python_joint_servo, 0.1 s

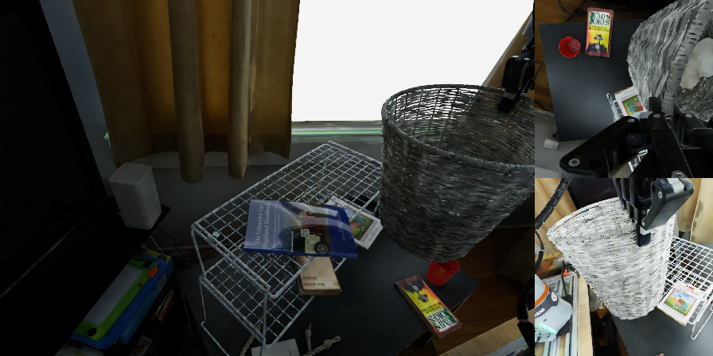R joints -2 -30 -21 -134 -7 101 -27, 348 -161 671, -5 9 -99, -13 99 9, 10. Camera 26 450 871, 73 -30 -61, -34 -94 5
arm.servo_j([-0.031, -0.527, -0.368, -2.338, -0.118, 1.767, -0.468])
arm.gripper.move(0.010)

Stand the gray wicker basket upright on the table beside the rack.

arm.servo_j([-0.089, -0.654, -0.402, -2.547, -0.147, 1.875, -0.495])
arm.gripper.move(0.000)
